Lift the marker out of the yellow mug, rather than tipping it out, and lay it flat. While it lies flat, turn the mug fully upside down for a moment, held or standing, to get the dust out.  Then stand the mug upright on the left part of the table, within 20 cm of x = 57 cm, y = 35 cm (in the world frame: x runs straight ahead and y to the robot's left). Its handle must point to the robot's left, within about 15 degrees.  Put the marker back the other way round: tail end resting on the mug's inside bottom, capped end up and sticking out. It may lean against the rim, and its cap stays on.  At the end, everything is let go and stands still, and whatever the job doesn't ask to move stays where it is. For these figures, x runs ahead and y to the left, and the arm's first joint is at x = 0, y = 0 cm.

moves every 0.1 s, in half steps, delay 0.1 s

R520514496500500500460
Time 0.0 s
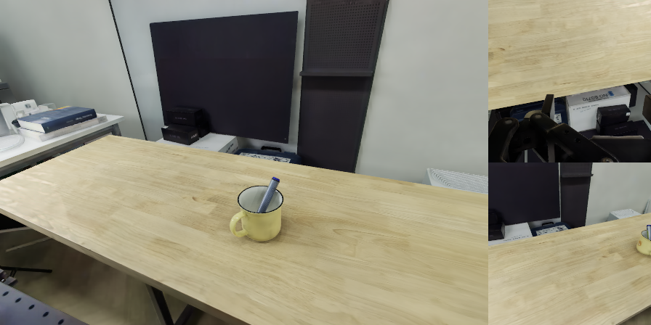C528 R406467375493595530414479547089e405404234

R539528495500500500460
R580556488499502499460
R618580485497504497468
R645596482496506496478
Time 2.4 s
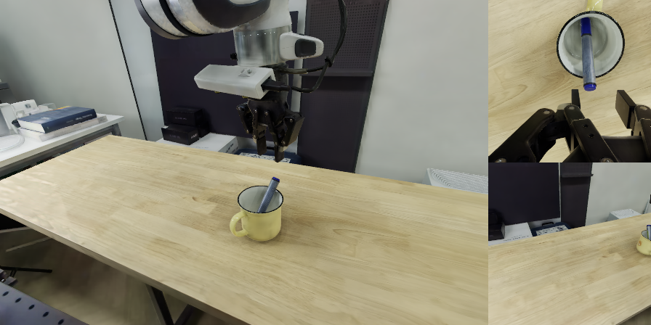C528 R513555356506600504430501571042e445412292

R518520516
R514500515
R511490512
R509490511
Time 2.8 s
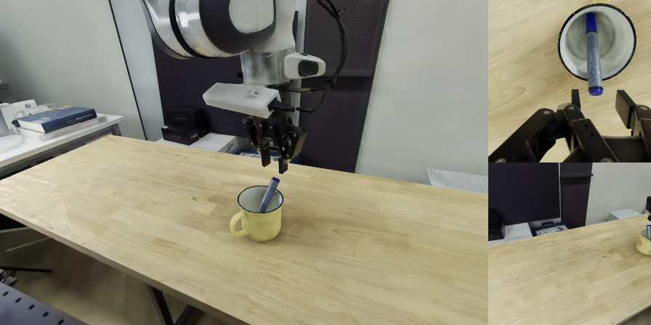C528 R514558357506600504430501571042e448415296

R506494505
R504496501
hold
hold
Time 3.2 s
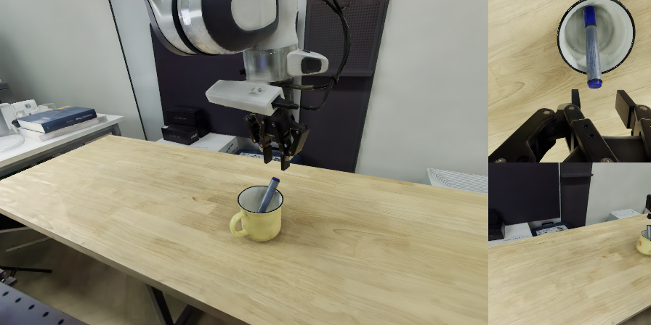C528 R515557358506600506429500571042e448415296

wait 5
R494512497
R490524496500496500500
R487546496
R488566495500494500500
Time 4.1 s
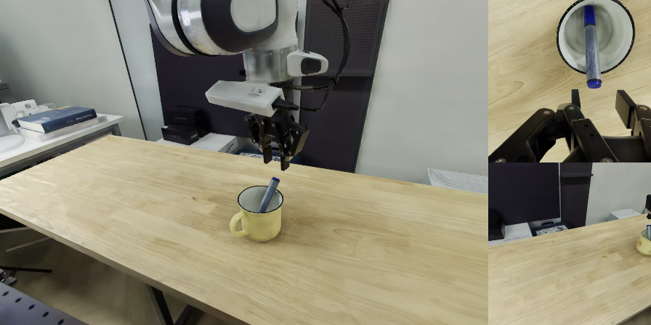C528 R515559359506600506428500570042e449416297

R493570496
R499568499
R503554500
R506542503
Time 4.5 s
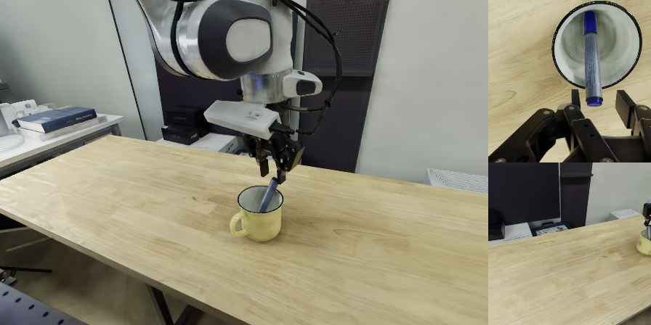C528 R513567358506600506427500569042e452419299

R506526505
R506516505
R506510505
R506508505
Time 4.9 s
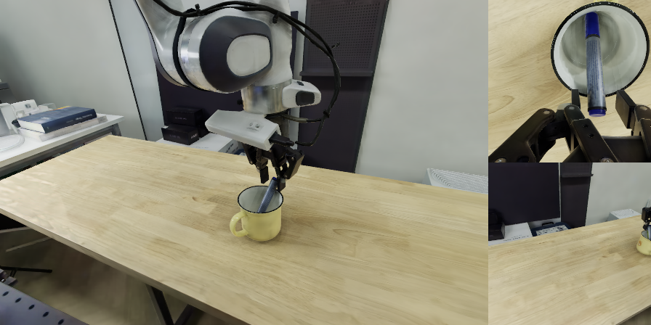C528 R513570358506600506427500569042e453420301

R504508504
R504508504
R503508503
R503508503
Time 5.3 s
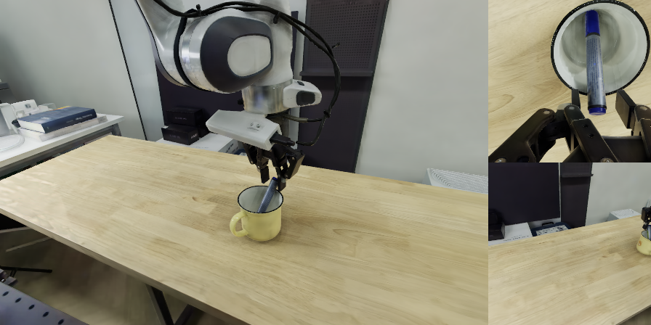C528 R514570358506600506427500569042e453421301

R501504501
hold
hold
hold
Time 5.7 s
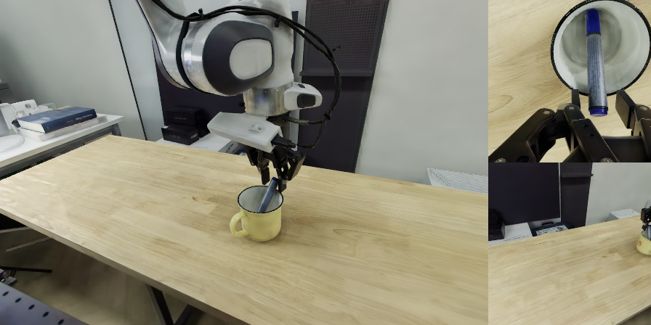C528 R514571358506600506427500568042e454421302

hold
R499498499500500500460
R499498499500500500460
R499498499500500500461
R500498500500500500472
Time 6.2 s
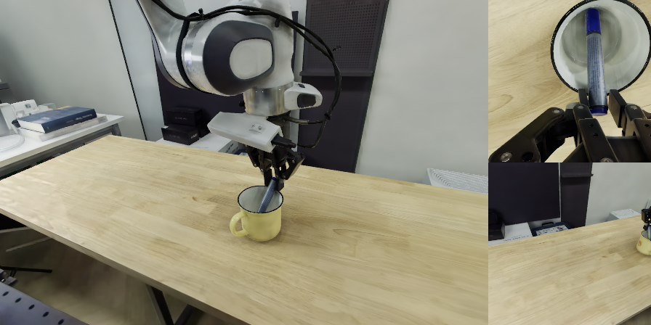C528 R514571358506600506427500568019e454421302

R500498500500500500481
R500496500500500500481
R504482504500500500481
R509466508
R518426519
R527390527
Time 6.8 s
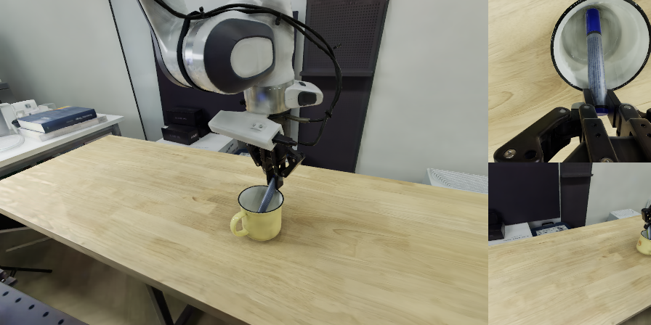C528 R516569360507600507427500568019e453420301

R508370542489520512490
R487364553480540520490
R441426557473562530490
R404490559469574534490
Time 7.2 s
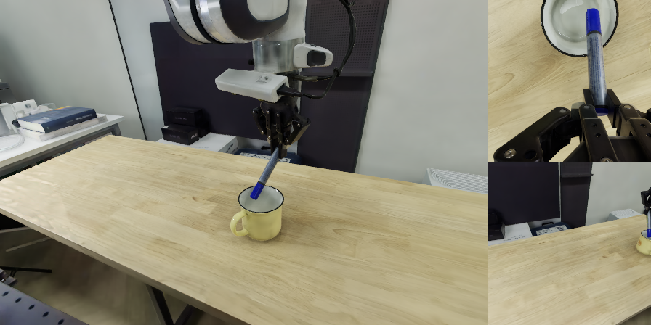C528 R515551368499600503438497578019e449418300

R383552553470584543490
R379586548470590548490
R388600547476594554490
R394598547482596556490
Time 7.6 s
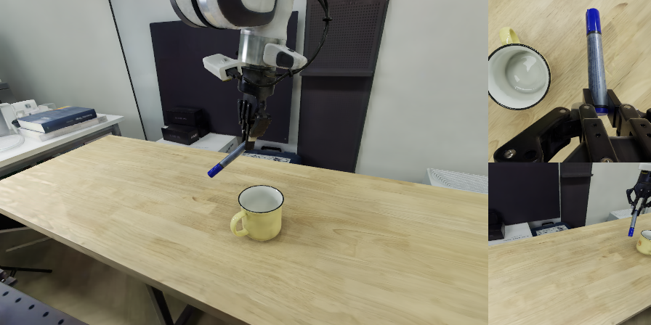C528 R495558377474597498477496597019e450422305

R394592550489596557490
R390586552495594557490
R394586547502584552490
R401590545504578547490
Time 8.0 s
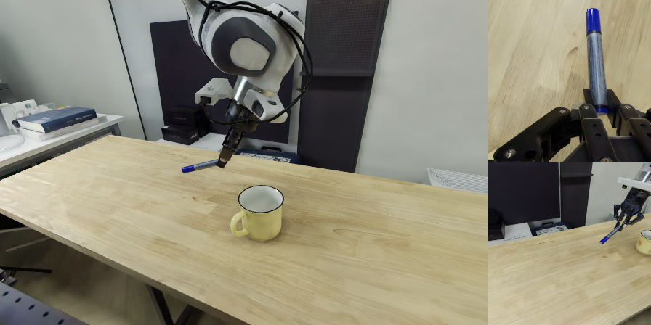C528 R478571385450585517525496597019e455431311

R425592527502560534490
R447592514501546525490
R470576503499528513490
R486562498499516507490
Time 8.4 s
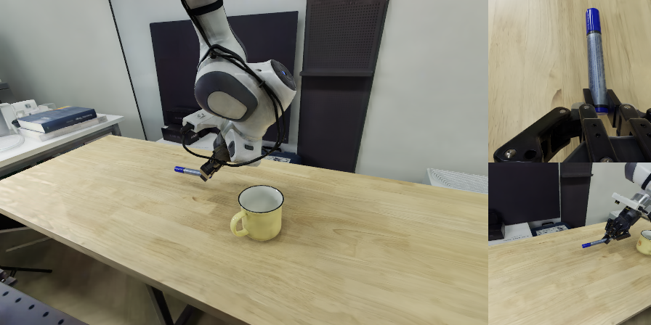C528 R469585390445576534551499586019e461438313

R494546497497506503490
R499534501
R500522506
R499514504
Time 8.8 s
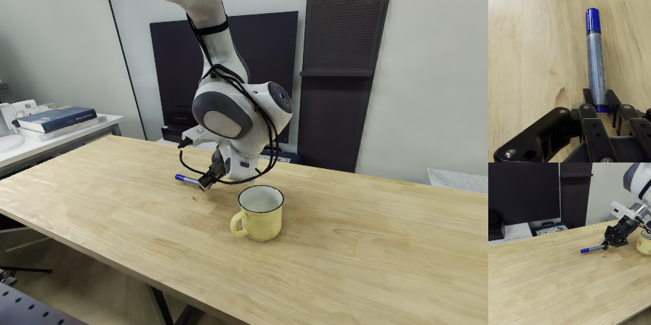C528 R468590389445576535552500585019e463442315

R500510503
R499510501
R499510499
R499510499
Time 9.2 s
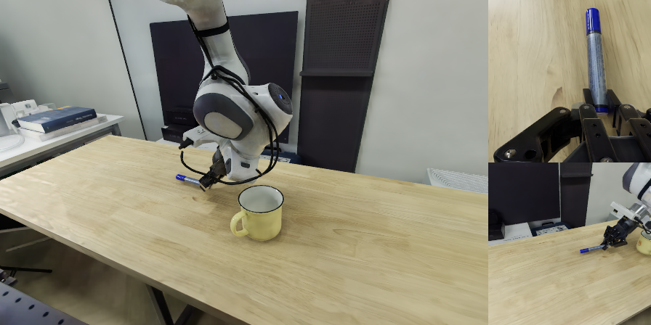C528 R468590390445576535553499585019e463443315

R499510499
R499506499
hold
hold
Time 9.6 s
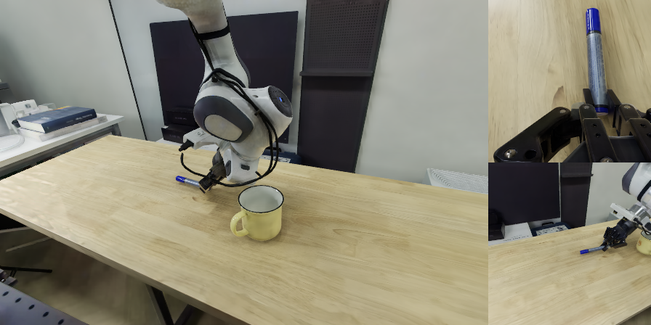C528 R468591389444576534553500585019e464444315

hold
hold
hold
hold
hold
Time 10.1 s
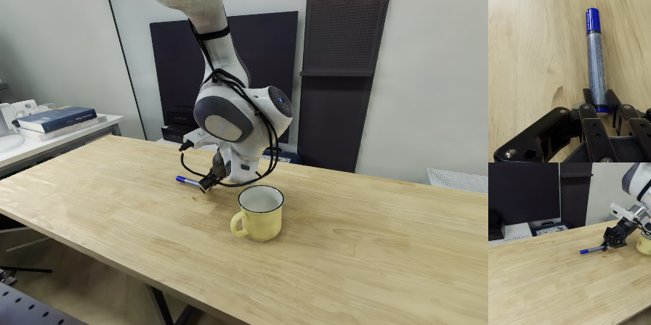C528 R468591389444576535553500585019e464444315

R500498500500500500519
R500498500500500500519
R500498500500500500519
R500498500500500500510
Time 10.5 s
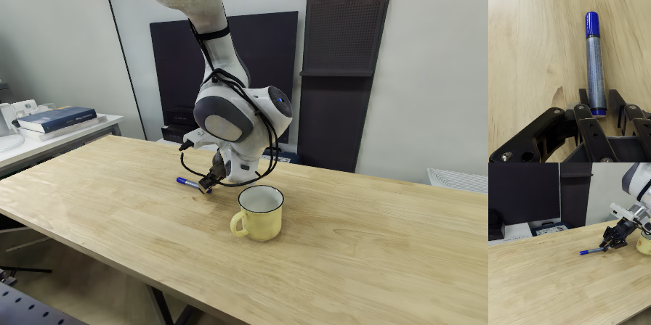C528 R468591390444576535553500585037e464444315

R505482494
R511464491
R523434480494480492500
R532406467488460487500
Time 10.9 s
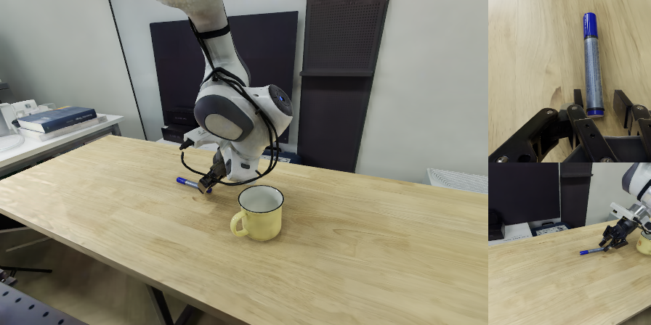C528 R470590390445576534552499585038e462442315

R538396448482432476500
R542398438478416467500
R543418428478404459500
R542438423480398456500
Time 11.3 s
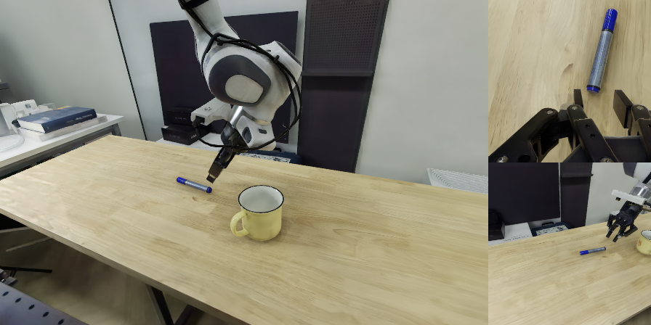C528 R478576383451587507517501599038e457435314

R544454418486396453500
R546462412492392452500
R550464405499390453500
R552462399507390453500
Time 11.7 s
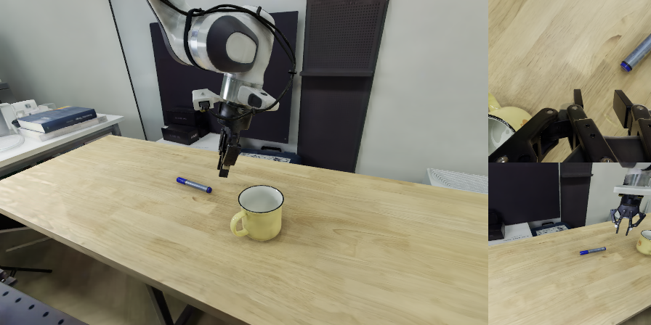C528 R486572375479596483466509594038e448428313

R550460399512400460500
R544456397514410467500
R533458406511430475500
R524460419509446484500
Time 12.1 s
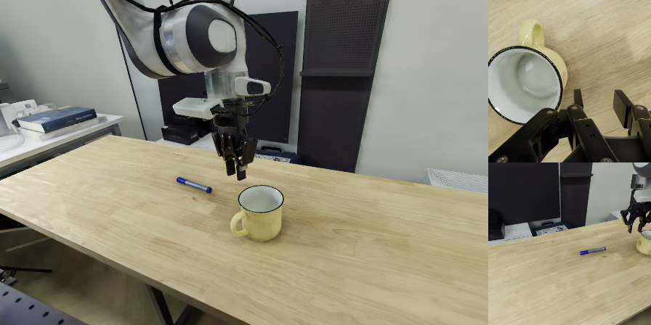C528 R495568365507599487431514571038e443420308

R509468441505466491500
R499476462501478496500
R494484476500486497500
R496488483499490499500
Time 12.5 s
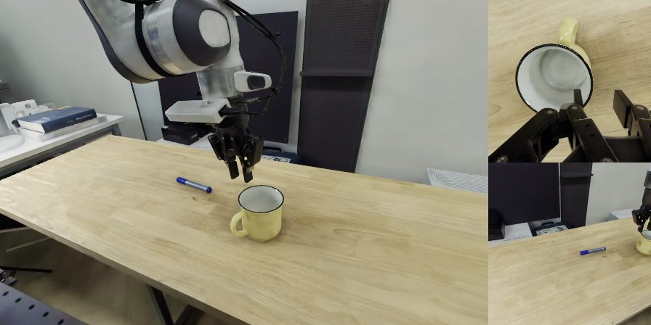C528 R496566359511599490424515563038e441416303

R498490485499492499500
R499490483499492499500
R501490484500494500500
R499492489
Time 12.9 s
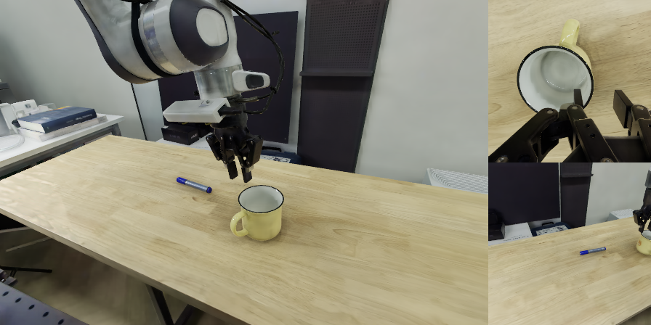C528 R496565358512599490422515561038e441415302

R500494494
hold
hold
hold
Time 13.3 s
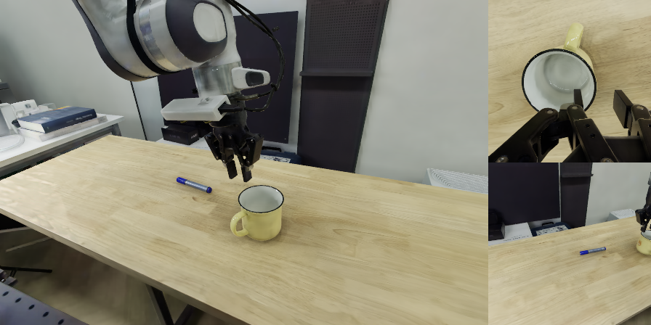C528 R496564357512599491421515560038e440414301

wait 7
R503518500
R506530500
R508558500
R513578498
R514582496
